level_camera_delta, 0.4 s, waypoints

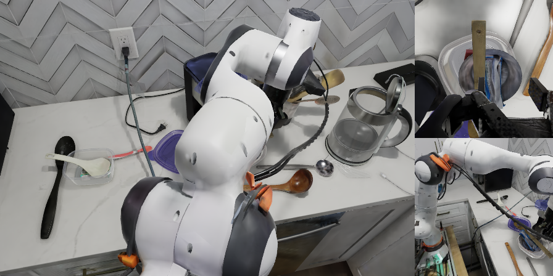R 175 671 592, -8 100 0, 26 2 -97, 55. Camera 865, 0 78 62, 100 0 0

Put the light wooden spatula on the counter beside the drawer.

R518559528497498514499
